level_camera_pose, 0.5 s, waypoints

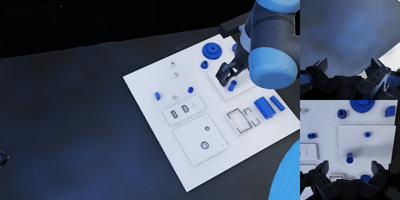R 237 659 390, 0 100 0, 89 0 46, 85. L -276 443 130, 1 100 -1, 86 -1 -51, 85. Camera 748, 0 90 44, 100 0 0
R559665347500600500589500546085 L431611283501600499586499449085

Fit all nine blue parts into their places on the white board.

R559667347500600500589500546042
